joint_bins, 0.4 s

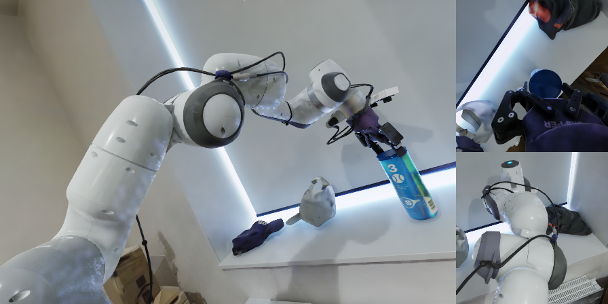R joints -27 51 27 -63 -29 119 -142, 792 -173 201, 16 -13 -98, -61 -79 0, 87. Camera 35 -463 410, 60 80 3, 72 -52 -45

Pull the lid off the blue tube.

127 128 128 124 127 132 127 139
